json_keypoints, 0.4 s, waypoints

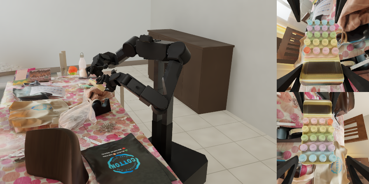R 428 -293 217, 72 48 -49, 63 -18 75, 91. L 459 -175 203, 24 -87 -43, -65 19 -74, 68. Base. Camera 1553 1137 778, -70 -63 -34, -67 74 0
{"right": {"points": [340.7, -351.2, 276.2, 392.4, -283.4, 175.1, 462.7, -303.1, 258.9]}, "left": {"points": [429.6, -70.6, 255.0, 430.0, -166.5, 170.5, 487.3, -182.9, 235.2]}, "base": [0.0, 0.0, 0.000]}

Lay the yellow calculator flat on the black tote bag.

{"right": {"points": [317.7, -384.7, 274.3, 375.9, -319.6, 174.6, 444.8, -351.1, 257.7]}, "left": {"points": [442.8, -24.7, 253.2, 456.9, -125.6, 185.6, 491.3, -130.9, 216.8]}}
